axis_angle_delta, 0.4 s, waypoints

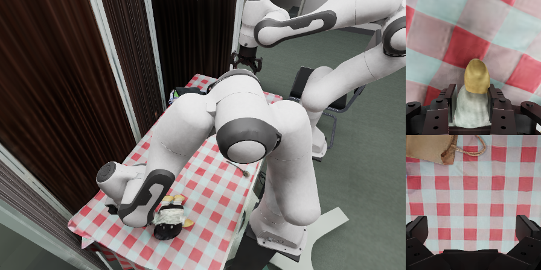R 333 -249 308, 2 0 -100, -100 0 -2, 85. L 418 459 45, -20 -9 -97, 37 -93 1, 29. Camera 66 684 934, 31 -59 -75, -89 -46 0

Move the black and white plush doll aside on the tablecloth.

left position: 1.3 0.0 -2.0; rotation: 0.44 -0.49 0.75 1.6; gripper: 0.0
